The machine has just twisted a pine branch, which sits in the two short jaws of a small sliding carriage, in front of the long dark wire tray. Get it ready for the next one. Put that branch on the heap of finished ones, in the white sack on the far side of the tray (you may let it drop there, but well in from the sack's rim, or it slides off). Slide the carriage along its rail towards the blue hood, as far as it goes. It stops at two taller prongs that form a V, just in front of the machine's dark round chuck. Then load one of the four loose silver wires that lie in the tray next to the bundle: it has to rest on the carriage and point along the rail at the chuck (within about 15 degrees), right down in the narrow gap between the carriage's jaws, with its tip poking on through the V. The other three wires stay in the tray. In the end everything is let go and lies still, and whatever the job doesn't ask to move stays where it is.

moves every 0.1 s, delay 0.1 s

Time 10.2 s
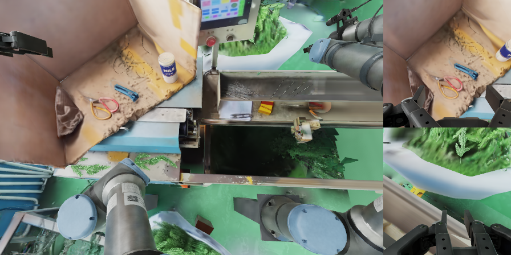C570 R634663400475585546585495553015 L404581330498586551600503499087

R508501424492483490500
R506503424492481490500
R503505424492479489500
R502507424493477489500
R500509424492476488500
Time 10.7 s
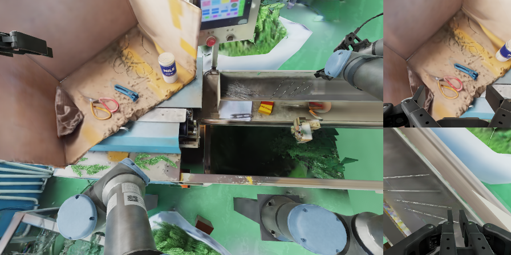C570 R636665369478593529566492575012 L404581330498586551600503499087

R500510424492475488500
R499510425492475487500
R499511425492474488500
R499511425492475488500
R499510432492477489500
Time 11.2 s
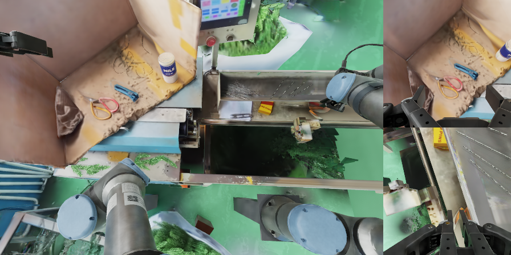C570 R636671331490599508526495596012 L404581330498586551600503499087

R499508440494480490500
R499505459496485493500
R499503472497490496500
R499501488498496498500
R499501495
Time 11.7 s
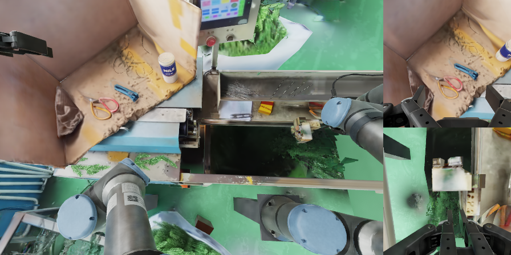C570 R636673313499600500505500600012 L404581330498586551600503499087

hold
hold
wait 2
R500507499
R499513500
R498531500
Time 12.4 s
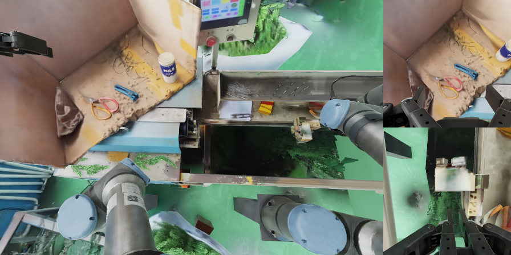C570 R636675312500600500505500600012 L404581330498586551600503499087

R497542500
R493542499
R489532500
R479517501
R472508501
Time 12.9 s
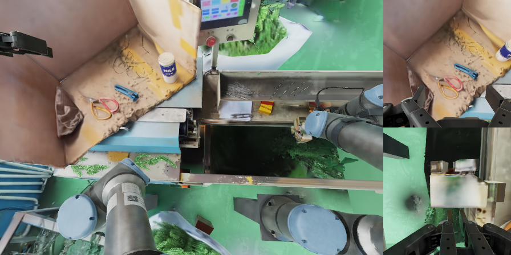C570 R633690312500600500505500600012 L404581330498586551600503499087

R457501502
R446501503
R434501503
R431500503
R428500503
